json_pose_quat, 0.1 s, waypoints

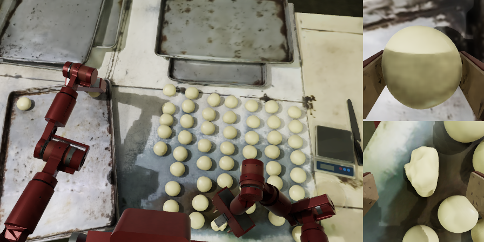R 197 -186 75, -8 11 -99, 78 63 0, 73. L 693 390 40, 33 1 -95, 2 -100 0, 53. Camera 22 -39 1114, 46 3 -89, 9 -100 2
{"right": {"position": [0.197, -0.186, 0.075], "rotation": [0.062, -0.430, -0.900, -0.032], "gripper": 0.073}, "left": {"position": [0.693, 0.390, 0.040], "rotation": [0.003, -0.986, -0.009, -0.166], "gripper": 0.053}}

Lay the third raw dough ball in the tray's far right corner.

{"right": {"rotation": [0.061, -0.432, -0.899, -0.032]}, "left": {"position": [0.692, 0.391, 0.027], "rotation": [0.003, -0.986, -0.004, -0.164], "gripper": 0.050}}
